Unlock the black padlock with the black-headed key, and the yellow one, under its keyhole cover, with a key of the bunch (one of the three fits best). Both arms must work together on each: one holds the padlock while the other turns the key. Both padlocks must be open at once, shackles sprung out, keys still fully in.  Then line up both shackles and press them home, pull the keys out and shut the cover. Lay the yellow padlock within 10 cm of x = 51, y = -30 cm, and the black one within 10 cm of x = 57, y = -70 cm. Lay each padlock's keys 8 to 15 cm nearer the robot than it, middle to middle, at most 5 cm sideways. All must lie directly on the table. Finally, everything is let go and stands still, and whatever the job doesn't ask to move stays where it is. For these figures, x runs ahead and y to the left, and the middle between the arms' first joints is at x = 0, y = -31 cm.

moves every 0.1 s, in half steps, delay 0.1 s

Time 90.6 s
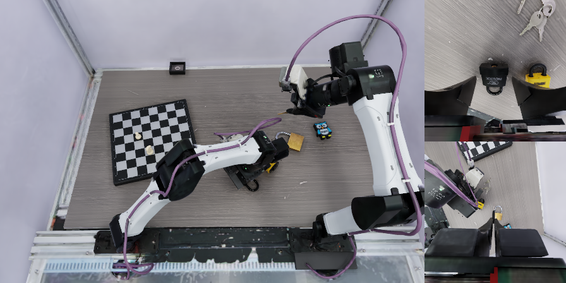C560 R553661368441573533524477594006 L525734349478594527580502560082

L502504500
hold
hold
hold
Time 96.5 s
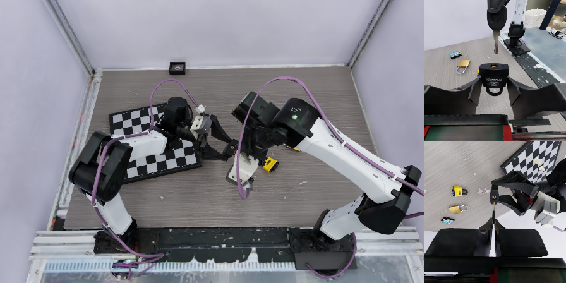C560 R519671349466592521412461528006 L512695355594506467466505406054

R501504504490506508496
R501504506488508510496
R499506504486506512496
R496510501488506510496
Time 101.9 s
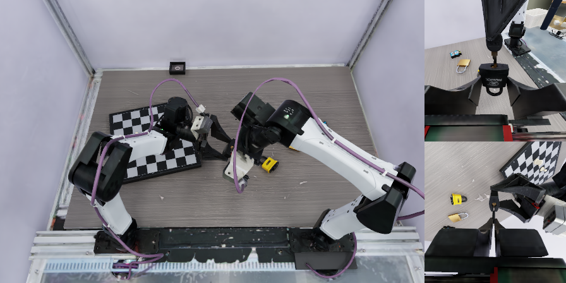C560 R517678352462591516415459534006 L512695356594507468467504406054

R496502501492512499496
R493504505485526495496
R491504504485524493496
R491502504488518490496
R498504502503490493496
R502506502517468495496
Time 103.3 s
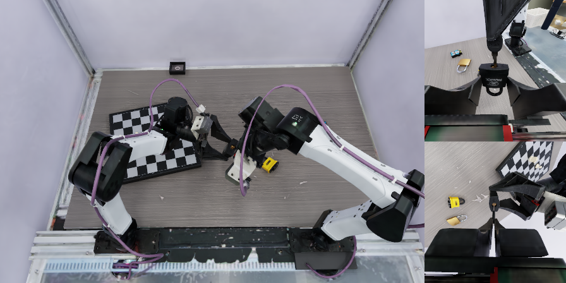C560 R517679352456588518421453539005 L512695356595507469468504405054

R491506506500478469496
R493508503510466471496 L501498496
R498510500510478488496 L501498494
R502512498506496501496 L501498494
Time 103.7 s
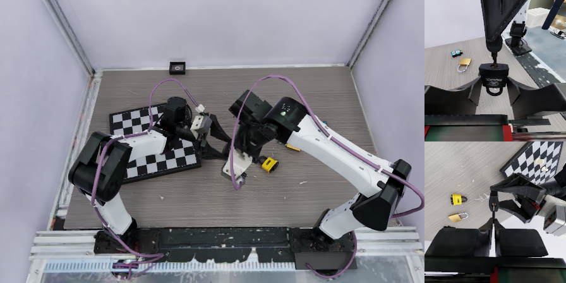C560 R516679353463592515414461531005 L511695356595507469469504405054

R502512500501506504496 L501498496
R500512500499508504496 L501500496
R498510502498508502496
R496512501498506500496
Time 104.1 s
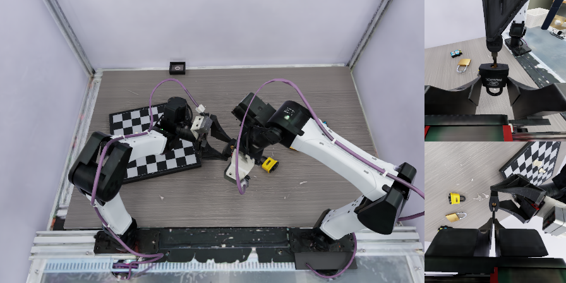C560 R516679352461591516415458531005 L512695356595507468468504405054

R496510501
R496510501
R497510504
R497510504
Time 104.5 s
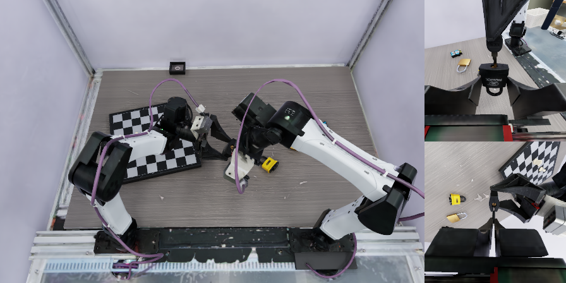C560 R516679352461590516416457533005 L512695356595507468468504405054

R497510504
R497510504
R499508504
R499508504
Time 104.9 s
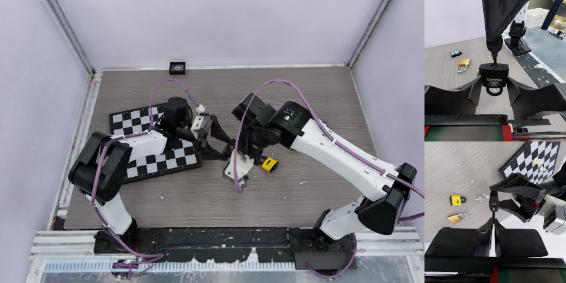C560 R516679352461590516416457534005 L511695356595507468468503405054

R499508504
R499508504
R499508504
R500508502
R500508502
R500508502
R500508502
R500508502
R497504504491512494496
R497500504483524493496
R495498503484522489496
R498496502488514488496
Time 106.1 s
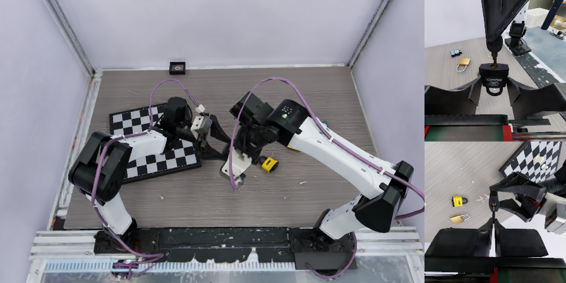C560 R516679353462591515418460540005 L511695356595507469468503405054

R502504498504486491496 L503496496
R507506497517462495496 L505496497
R509508496524456504496 L503496496
R511510496526458511496 L503496496
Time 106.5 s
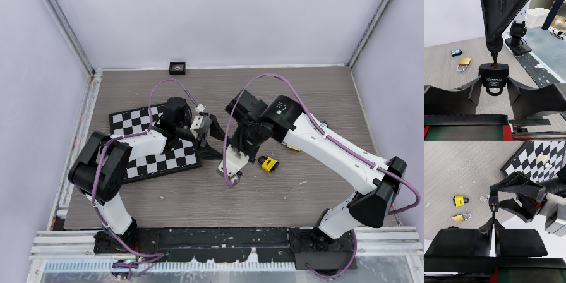C560 R516679353463592516415460534005 L511696356595507469468503405054

R507510497511486516496 L502496498
R500510498496514520496
R496510501484530509496
R491508502475538503496
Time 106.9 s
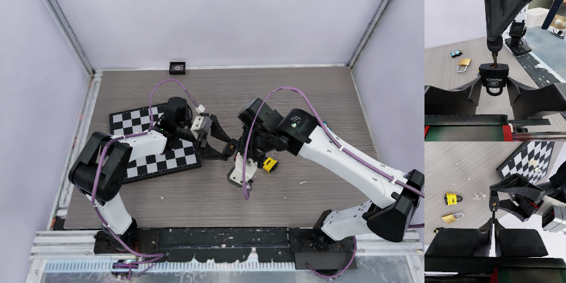C560 R517679352456587520418451531005 L511695356595507468468504405054

R489506504480518488496
R489502506489494473496
R493502505501474472496
R496504501511460476496
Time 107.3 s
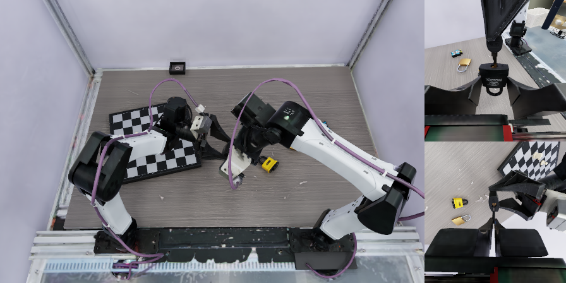C560 R516679353461591517419458541005 L511695356595507469468504405054

R500508500510474492496
R502510498506492503496 L503496496
R502510498501502506496 L501496496
R502510500499504506496 L501496496
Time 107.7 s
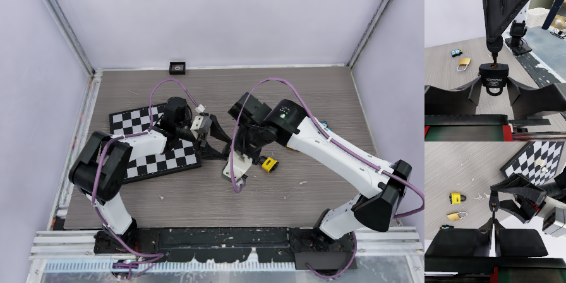C560 R516679353463591517414459532005 L511696356595507469468504405054

R500510500 L500496498
R498510500
R496510499
R496508499
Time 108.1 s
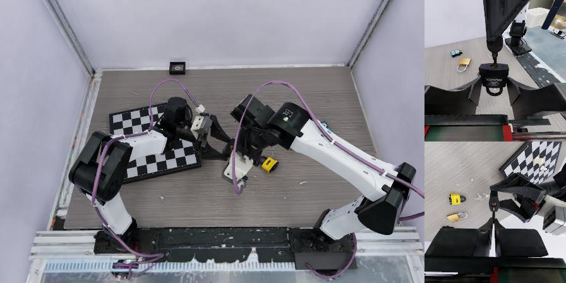C560 R516679353462591518416458533005 L511696356595507469468504405054

R496508499
R496510499
R498508500
R498508502
R498510500
R496508499
R496510499
R496508499
R498508500
R496508499496500501496
R494508499494502501496
R496508497489506504496
R497508495482512507496
R501508496482508507496
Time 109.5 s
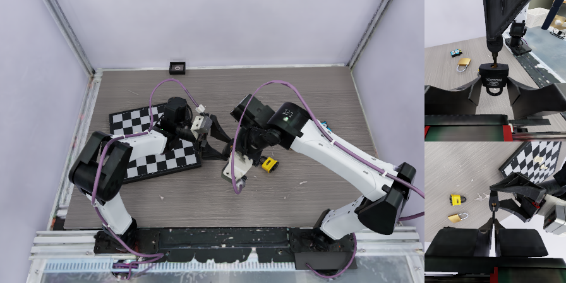C560 R516679353461590518417457535005 L511696356595507469468504405054

R505508497482502507496
R504506501490490500496
R503506505496482497496
R499502504506476491496
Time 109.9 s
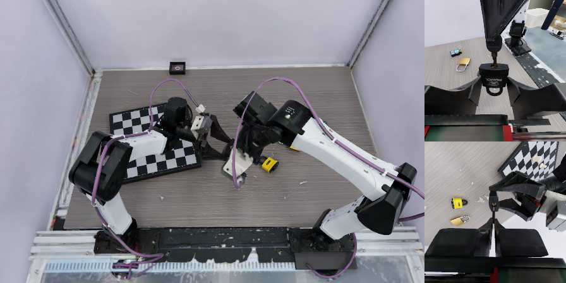C560 R517679353458590515419456539005 L511696356595507469468503405054

R493500505510472490496
R490500500512476488496
R489500496514482488496
R491502492512494492496
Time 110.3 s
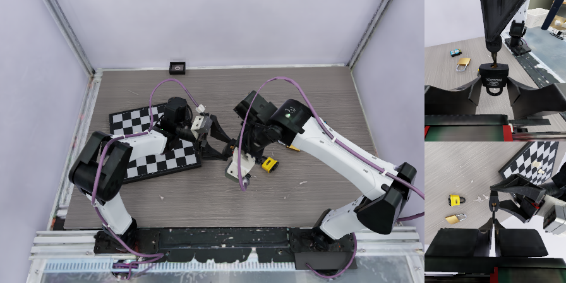C560 R516679353460590514415457531005 L511696356595507469468503405054

R494504489511502494496
R500506492504512499496
R503508493500520500496
R506508501494524501496
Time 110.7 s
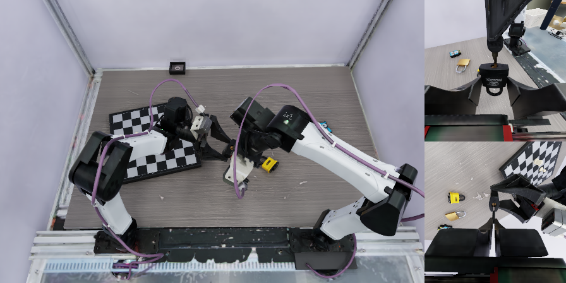C560 R516679352462590520415457531005 L511695355594507467467504406054

R507510505491526502496 L501500504
R504508509491514502496 L501500504
R502504513492502500496 L501500504
R499504508494490499496 L499502506
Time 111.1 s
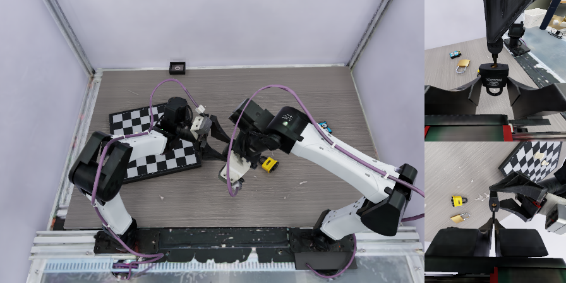C560 R516679351462590521419457539006 L512695355594506467467505406054

R497502506496484497496 L499502506
R499502504498484498496 L499502504
R498502502498486498496
R498502502498490498496
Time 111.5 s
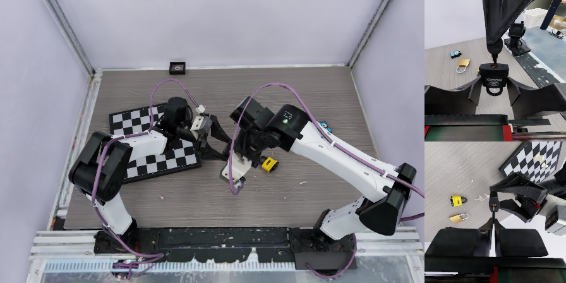C560 R516680352462590519417457536006 L512695356594507467467504406054

R498502502496492499496
R498502502496492499496
R500500502496494499496
R500500502496494499496
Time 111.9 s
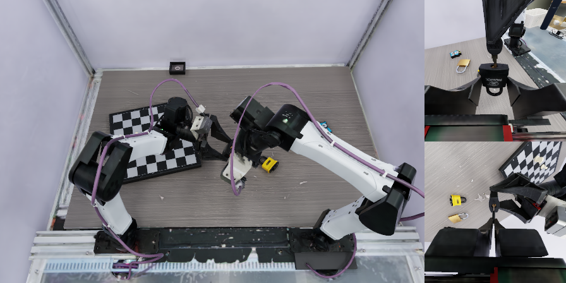C560 R516680352461590518416457535005 L512695356594507467467504406054

R498500502496494499496
R500500502496494499496
hold
hold
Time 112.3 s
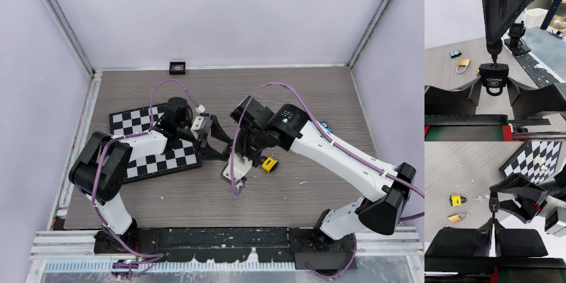C560 R516680352461591518416458534005 L512695356594507468467504406054

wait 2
R498500500
R498502500 L500500502
R498508502 L500498502502500498490
R496512501 L502496500
R496518501496496497496 L502494500
R493522503496496497496 L502492500505500497490
R491526502494496497496 L502490500
R491530502494496497496 L502490498505502497490
R489534502494496497496 L502486498507502495490
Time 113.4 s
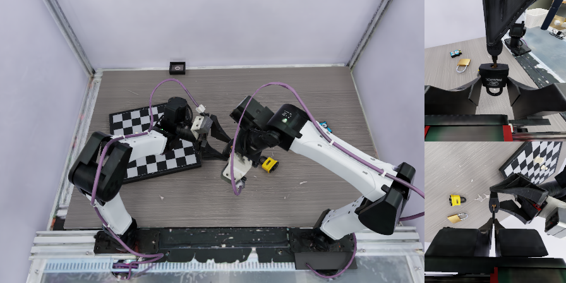C560 R516680352462591518416458534005 L512695356595507468468504405054

R489536502494496497496 L503484496507504495490
R489536502493494497496 L503482496509504494490
R488534500493494497496 L503480494509506494490
R490528500492496499496 L503484494509506494490
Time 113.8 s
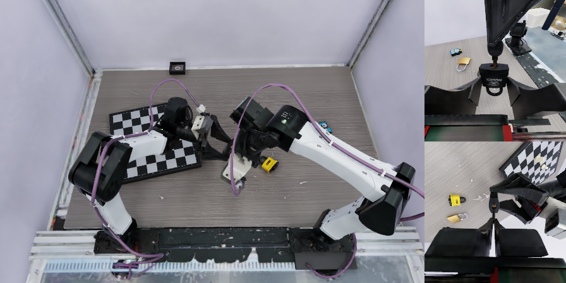C560 R516681353462590519416457534005 L512696356595508469469502405054

R490522500494496499496 L501488496507504493490
R490516500487518506496 L501486496507506493490
R490514500478538510496 L501488496507506493490
R490514500468564516496 L501486496507506493490
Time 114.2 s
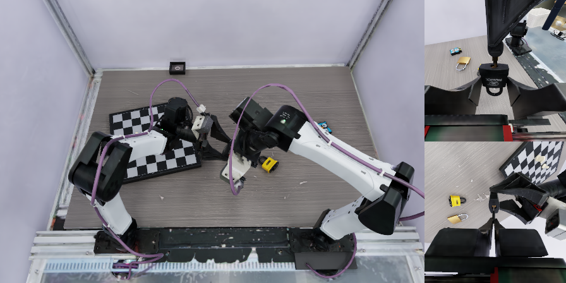C560 R516682353461590519418457537005 L512696356595508470470502405054

R490514498459582521496 L501486494507506493490
R490514498457586520496 L501484494507506493490
R490514498459584521496 L501484492508508491490
R491514496464570518496 L501484492510508492490
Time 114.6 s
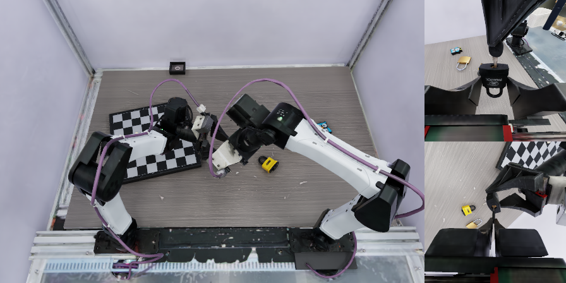C560 R516682353461590521445459572005 L511696357595509470470501405054

R491514496468560516496 L501484492510508492490
R490512498475542512496 L501482492510508492490
R490514498480528508496 L501484492509508494490
R490514498485514503496 L501484492507508493490
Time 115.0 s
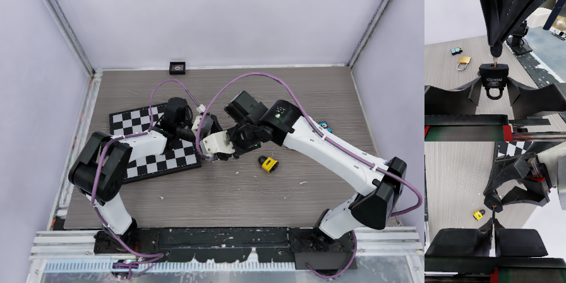C560 R516682353460589522465463586005 L512696357595508470470502405054

R489514496489504502496 L501486492505506495490
R489514496499480496496 L501486492505506495490
R491516496508458491496 L501488492503506496490
R491520496520424481496 L500490492503506496490
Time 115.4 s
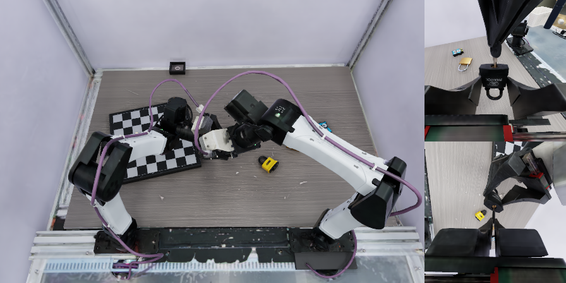C560 R516682354460589522466463586005 L512695357595508470470505405054

R490524498529400475496 L500490492501506496490
R492526499534392472496 L500492490500506498490
R491526496534392472496 L500494490498506498490
R494522497526416479496 L499506494493502503490
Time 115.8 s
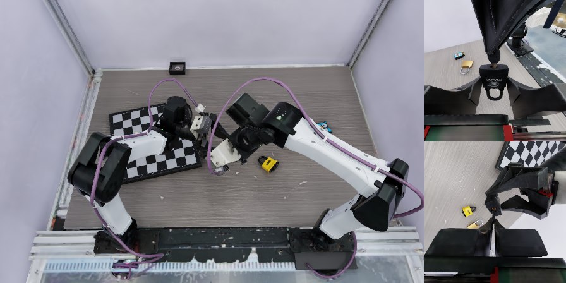C560 R515682354460589520435457563005 L512693357595506469469508405054

R494522497517438483496 L499508494495502503490
R494524497507462487496 L499510496
R493524497502476490496 L499510496
R493524497497484493535 L499508496
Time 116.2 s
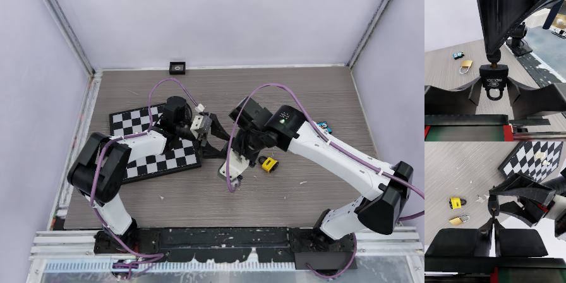C560 R515682354461590519419456539005 L512693356595506469469507405054

R494522499497488493535 L499508496
R496518499497490495529 L498510500
R497498495500492500500 L499532518490490508490
R501490492 L499540526488484512490
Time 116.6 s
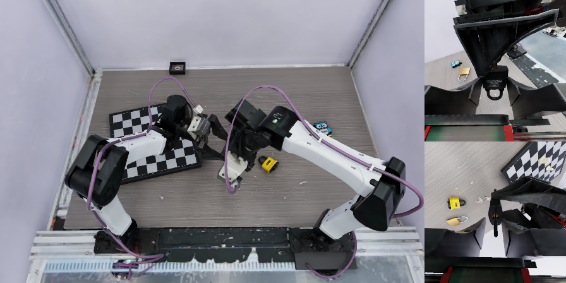C560 R514687354464592517415460535039 L512689352592503460460513409053

R502490490 L498540530488482512490
R503490493 L501540529488482512490
R503490493 L501540529488482512490
R503490494 L501538525488484512490
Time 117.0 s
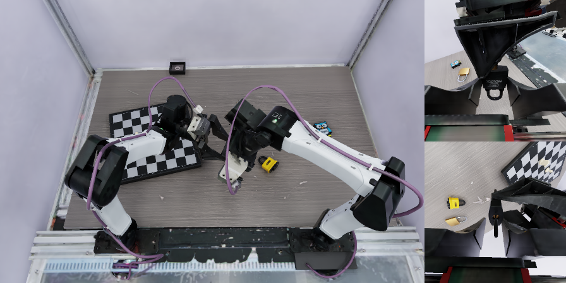C560 R514687354463592516415460533039 L512689352592503460460513409053

R505490497 L501536525490484510490
R506490499 L502526521492484509490
R508482500 L499518516495488507490
R509476498 L498510510495492505490
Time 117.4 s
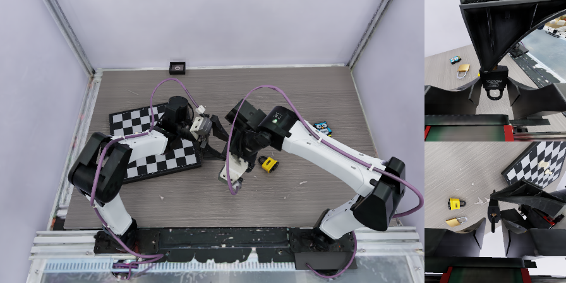C560 R514687353463592515415460533039 L513692354593505464464509407053

R511466496 L497508504495496503490
R513456498 L496506497
R514442501 L497504495
R515434499 L497504493
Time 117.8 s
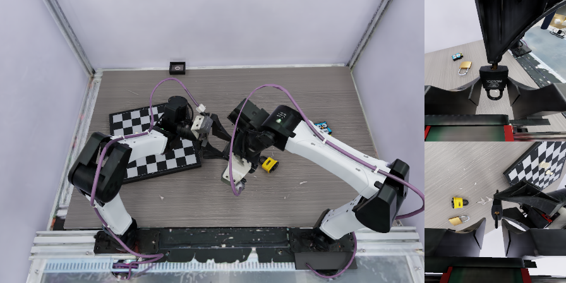C560 R516684352464592514414461534039 L513693356594506467467507406053

R515448499 L497504493
R510464500 L499504494
R507480503 L499502496
R501484506
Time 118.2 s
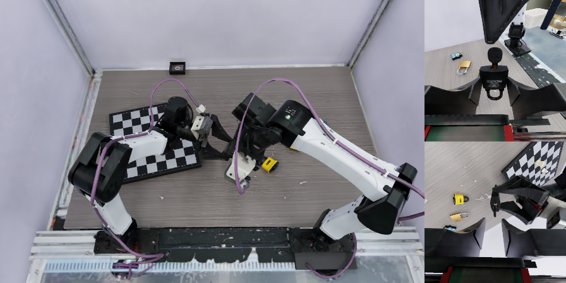C560 R518679351464592514414461534039 L512694355594506467467506406053

R498484510
R496482509
R496482511
R496486509
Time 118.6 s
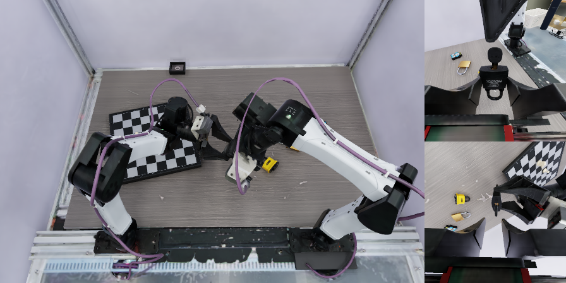C560 R518678351463592514414461534039 L512694355594506467467506406053

R497494506
hold
hold
hold
hold
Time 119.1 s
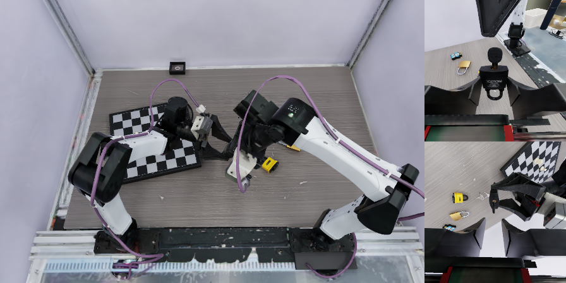C560 R518676351462591516415459533039 L512694355594506467466506406053

hold
R497504504
R495508503
R493514505
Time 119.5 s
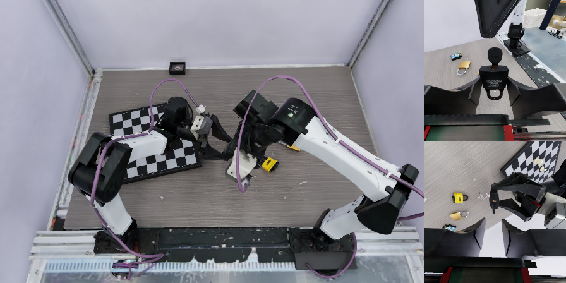C560 R518676351462591516415459533039 L512694355594506466466506406053

R491520506500500502500
R486526508
R487534506
R487542506
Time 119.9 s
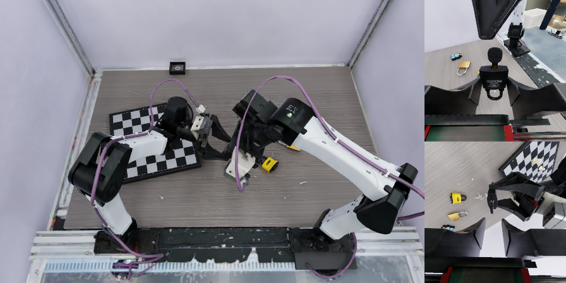C560 R517677352461591516416458533039 L512694355594506466466506406053

R487544504
R487542504496498499500
R487540502
R490534500
